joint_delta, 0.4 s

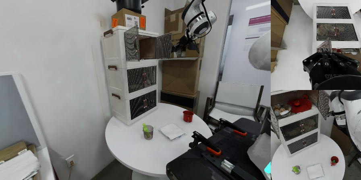R joints -63 9 41 -112 62 149 -88, 686 -228 626, 79 22 -57, -27 96 0, 0. Camera -5 477 594, 86 -42 -30, -46 -89 -6

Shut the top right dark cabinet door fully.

R535442526439557569524501
